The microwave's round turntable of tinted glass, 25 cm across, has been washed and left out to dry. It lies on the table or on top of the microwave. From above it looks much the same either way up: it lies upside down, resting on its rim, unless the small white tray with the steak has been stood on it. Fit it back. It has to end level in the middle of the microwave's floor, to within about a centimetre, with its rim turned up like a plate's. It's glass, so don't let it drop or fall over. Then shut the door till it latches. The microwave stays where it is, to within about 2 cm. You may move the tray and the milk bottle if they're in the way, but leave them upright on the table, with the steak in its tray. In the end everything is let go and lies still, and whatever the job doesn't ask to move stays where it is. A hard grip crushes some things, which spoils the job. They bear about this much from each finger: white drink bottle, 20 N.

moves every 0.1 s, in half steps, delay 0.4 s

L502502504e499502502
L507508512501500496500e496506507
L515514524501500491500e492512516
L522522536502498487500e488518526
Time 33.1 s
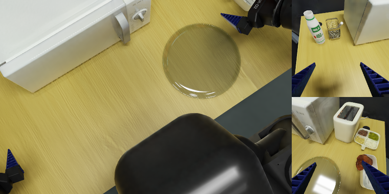C581 R555727355432557546555498583104e628644277 L402729252473558577594499534103e452704146

L532528550503498485500e485522533
L545534560502500482500e481526540
L555536569501502479500e477528550
L564536577500502478500e475528557
L573536583499504480500e472528565
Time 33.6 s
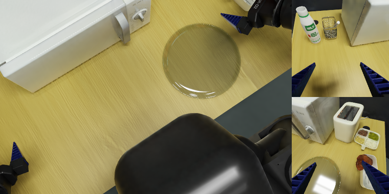C581 R555727355432557546555498583104e628644277 L408734261478560577593489535103e449708152

L584534588498506482500e473526571
L592534586494506484500e473522578
L597530585493506488500e473518582
L601526580494506491500e474512584
L604522575495508497500e476506585
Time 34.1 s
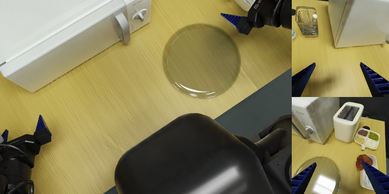C581 R555727355432557546555498583104e628644277 L425744281490564576590473534103e443714167

L600518567494508501500e478502586
L598516559497506505500e479496587
L588512552500506512500e480490585
L580512545500506514500e483484585
L569506540504506517500e485480581
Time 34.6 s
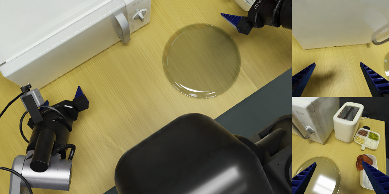C581 R555727355432557546555498583104e628644277 L448749299496568574590470532103e437716186

L559502534509506520500e489476576
L550500530512506522500e490474570
L540496526512506522500e492472567
L532492523515506521500e496470562
L524488522516506520500e496470554
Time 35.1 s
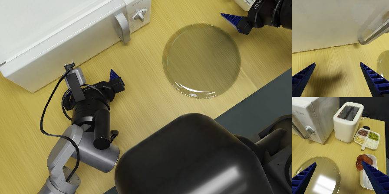C581 R555727355432557546555498583104e628644277 L466751310489564576594481529103e433712207

L520490518514506519500e497472548
L515488517515506517500e498474539
L512488515515506514500e498476532
L507490512512506510500e498480525
L505490508509504508500e498486518
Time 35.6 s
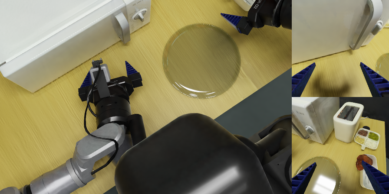C581 R555727355432557546555498583104e628644277 L474748317482550585597495523103e431705222

L502494504507502504500e501492510
Le499496504
hold
hold
hold
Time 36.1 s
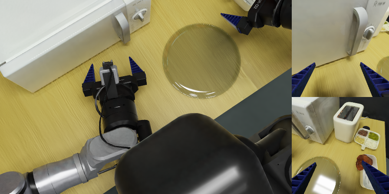C581 R555727355432557546555498583104e628644277 L475746319482541589598500520103e431701227

hold
R501500503e500502500
R504498512503506502500e501506498
R508496524504514505500e503512495
R511494534506520506500e504518493
R512492541508524510500e506524494
R517494547507530512500e506532494
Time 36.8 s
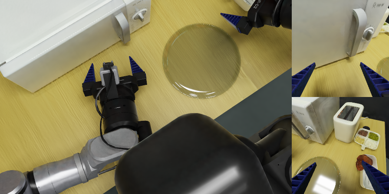C581 R556727357433556549558498582104e628645276 L475746319482540590598500520103e431701228

R522498550507536512500e505536496
R522500550506538513500e505544496
R524510544505538515500e502552497
R524520540502540516500e499556502
R521528530497542515500e494558506
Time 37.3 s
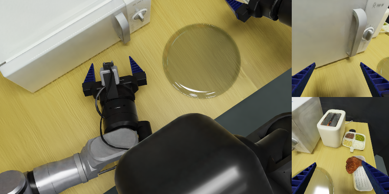C581 R561726368443548567576498565104e629651275 L475746319482540590598500520103e431701228

R514538519493542515500e491562511
R505548508491540513500e486564515
R495556497488536511500e480564520
R483562486485534509500e475564524
R471564474481530507500e468564527
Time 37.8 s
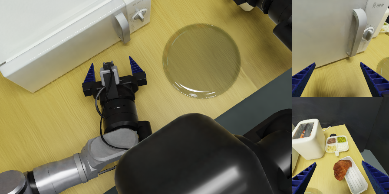C581 R568733378470543585595510528104e628666277 L475746319482540590598500520103e431701228

R459562464481524504500e464558529
R453560458480520501500e459554533
R448554452479516499500e455548535
R444546447479512496500e454544537
R445538445480508494500e453538536
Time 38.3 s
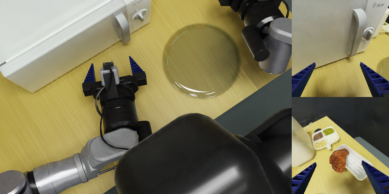C581 R564750372493556583599516498104e620681283 L475746319482540590598500520103e431701228

R448528447484504492500e454532534
R453520451485502490500e456526531
R459514457487500491500e460520529
R466508464491500492500e465514525
R474504471494500491500e471512519
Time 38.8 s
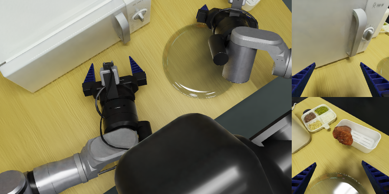C581 R554760359504569573599509486104e611691290 L475746319482540590598500520103e431701228

R479502477496498495500e477508514
R486500489e488502507
R496498495e495502504
hold
hold
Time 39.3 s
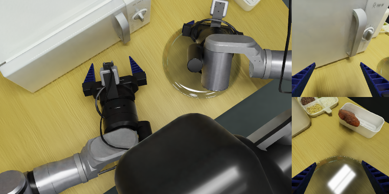C581 R547762350510574567599500485104e603695296 L475746319482540590598500520103e431701228

hold
hold
R501506510498500499460
R501514520498500499460
R503516528500500500466
R503516525500500500486
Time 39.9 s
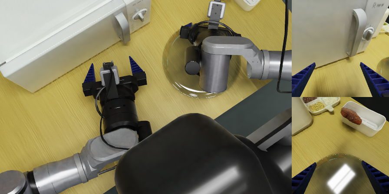C581 R546762350509574566599500486104e602695296 L475746319482540590598500520103e431701228

R504514524502500501495
R501518520
R502524518
R503526514
R501522513
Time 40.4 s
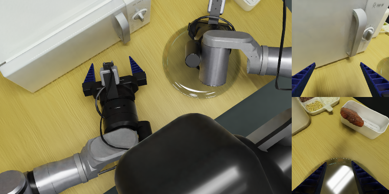C581 R547766355509575566599500486057e601695297 L475746319482540590598500520103e431701228

R500518514
R500518512
R501516510
R499514509
R498512511
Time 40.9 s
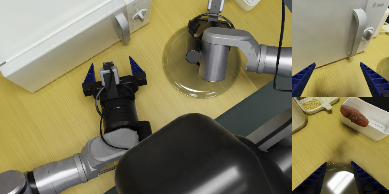C581 R548772359510574566599500485057e600697297 L475746319482540590598500520103e431701228

R497510508
R499510504
R499510502
R498512499
R498510499
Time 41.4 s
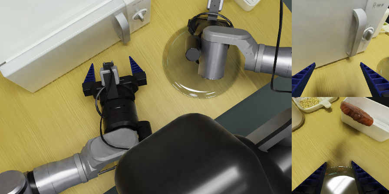C581 R548775360510574566599500485057e599698296 L475746319482540590598500520103e431701228

R498510499
R498510499
R498510499
R500508500
R500508500
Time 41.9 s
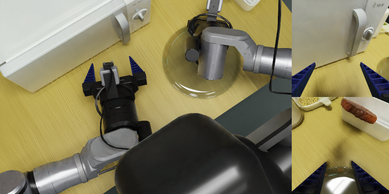C581 R548777361509574566599500486057e599698296 L475746319482540590598500520103e431701228

R498510499
R499510497
R499510497
R500510500
R498510499
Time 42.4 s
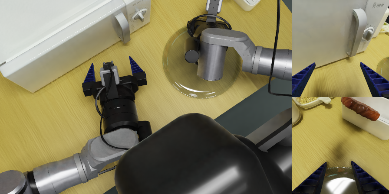C581 R548779360509574566599500486057e598699296 L475746319482540590598500520103e431701228

R499508497
R501506496
R499506494
R499506494
R501506496
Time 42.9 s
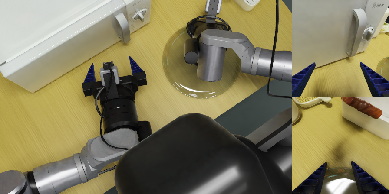C581 R548780361509574567599500486057e598700295 L475746319482540590598500520103e431701228

R501506496
R501506496
R501506496
R501506496
R501506496
R499506494
R499506494
R501506496
R498508484
R495508471
R493510462
R495510461
R495510461
R494512458
R494512458
R496512466
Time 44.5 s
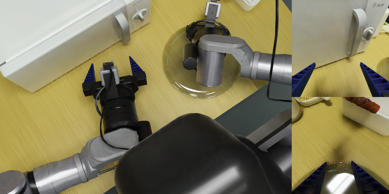C581 R547780357510573568599500486056e598701294 L475746319482540590598500520103e431701228

R496512466
R496512462
R495512456
R495512456
R493512455
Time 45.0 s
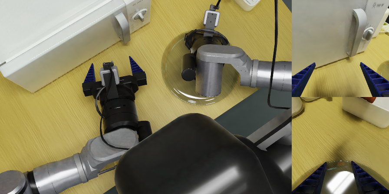C581 R546780350510573568599500486056e598703291 L475746319482540590598500520103e431701228

R494512453
R496512455
R497512465
R496512466
R496512459
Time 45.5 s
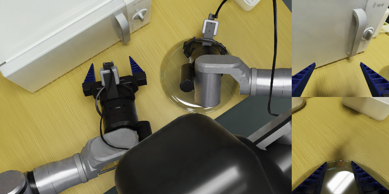C581 R545780344510572568599501486056e599704289 L475746319482540590598500520103e431701228

R496512455
R496512455
R496512455
R496512455
R496512455
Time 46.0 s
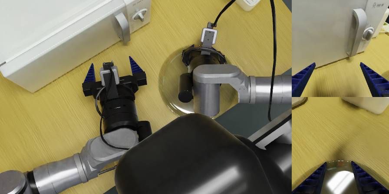C581 R544780338509572568599501486056e598706286 L475746319482540590598500520103e431701228

R497512465
R497512465
R496512459
R494512453
R496512452
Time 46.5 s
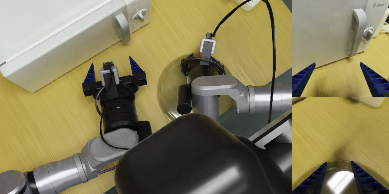C581 R543780331509572568599501486056e598708283 L475746319482540590598500520103e431701228

R497512453
R496512455
R496512455e496518466
R498512463494500498500e497516467
R501500479494500498500
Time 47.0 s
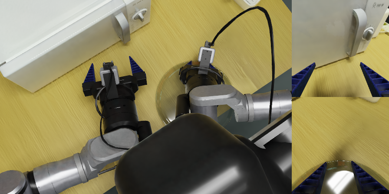C581 R542780324509572568599501486056e598710280 L475746319482540590598500520103e431701228

R504488491
R503480499
R502472511
R501474513e504500491
R510478507498492506500e534482489
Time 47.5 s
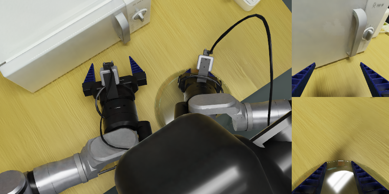C581 R541780318510574566599500486056e598712276 L475746319482540590598500520103e431701228

R518484495493484510500
R528484494493480510500
R514488497496486507500
R518490495493490507500
R517490489490488512500
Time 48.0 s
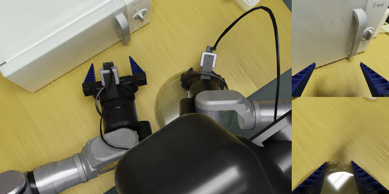C581 R544774319501577564600504494056e605706276 L475746319482540590598500520103e431701228

R528490490489488510500
R520492491490490508500
R518494490488492507500
R518496483483494508500
R523496484481494507500
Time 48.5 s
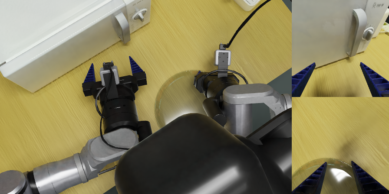C581 R548773316489581557599511503056e617692279 L475746319482540590598500520103e431701228

R517496489487494506500
R518496488486496503500
R519498481482498502500
R520496484481498504500
R518498488484498502500
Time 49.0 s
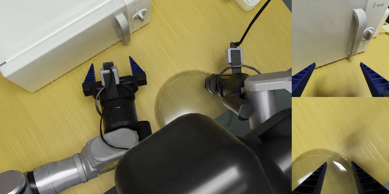C581 R554773311480588542598519506056e623674284 L475746319482540590598500520103e431701228

R519498489487496501500
R516498482485496505500
R521500483483496504500
R519500481483496504500
R514500490489498502500
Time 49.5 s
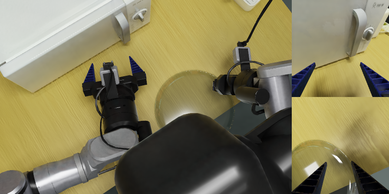C581 R557772306477593528597523505056e623662289 L475746319482540590598500520103e431701228

R515500488492498505500
R515502481489498510500
R520504477486498510500
R521504478486498510500
R516502487491498506500
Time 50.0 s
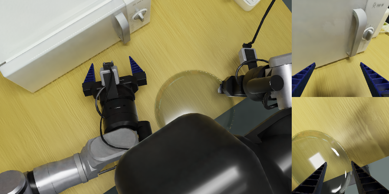C581 R560772301472595515596528504056e621652292 L475746319482540590598500520103e431701228

R512504489492502509500
R508504481489506517500
R516506479488508518500
R512504489495504511500
R510506488494506513500
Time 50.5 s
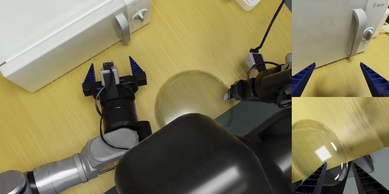C581 R564773294460592503592540499056e620647294 L475746319482540590598500520103e431701228

R505504482491510521500
R510508480492510519500
R508508481494510520500
R506508476494512524500
R508508477496510521500
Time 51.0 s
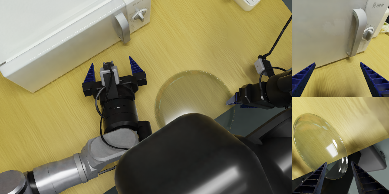C581 R565774289446584500584553488056e620650293 L475746319482540590598500520103e431701228

R507508478500510522500
R504508476503512525500
R507508478501510520500
R506508483505510518500
R503506485510510521500
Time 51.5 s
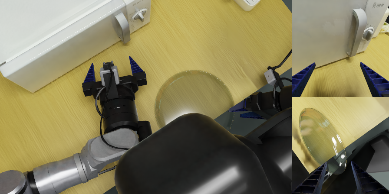C581 R565775284429570504568570479056e623659288 L475746319482540590598500520103e431701228

R503508481509512520500
R505508484511510517500
R504506486513510513500
R503506488511512512500
R502504489510510511500
